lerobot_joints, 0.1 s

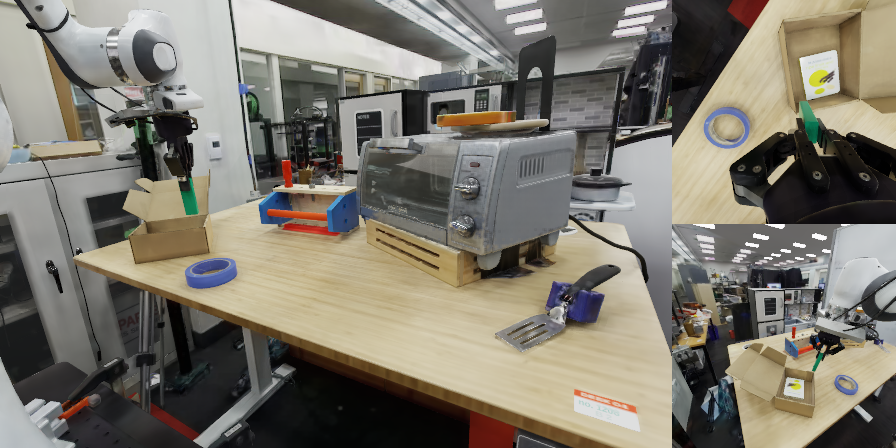R joints 32 4 -3 -127 5 140 79, 496 294 181, 11 12 -99, 80 58 16, 15. Camera -18 -437 299, 81 51 -28, 51 -85 -7
{"j1.pos": 32.3, "j2.pos": 3.8, "j3.pos": -2.5, "j4.pos": -127.1, "j5.pos": 4.5, "j6.pos": 140.2, "j7.pos": 79.1, "grip.pos": 18}

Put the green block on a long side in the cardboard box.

{"j1.pos": 36.8, "j2.pos": 10.1, "j3.pos": 0.8, "j4.pos": -119.9, "j5.pos": 1.0, "j6.pos": 141.1, "j7.pos": 84.4, "grip.pos": 0}
